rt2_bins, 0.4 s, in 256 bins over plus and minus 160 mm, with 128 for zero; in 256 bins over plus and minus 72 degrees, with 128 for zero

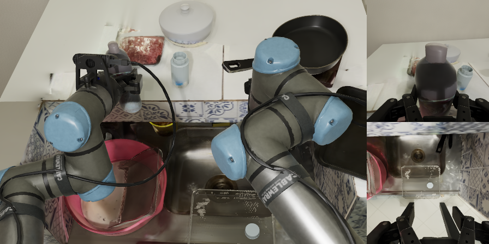R 529 -56 404, 2 1 -100, 0 -100 -1, 73. L 672 273 529, 90 -6 -43, -7 -100 -1, 61. Camera 19 8 1169, 61 13 -78, 9 -99 -9

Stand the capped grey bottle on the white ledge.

0 128 128 128 128 128 128 43 157 141 144 128 128 132 191
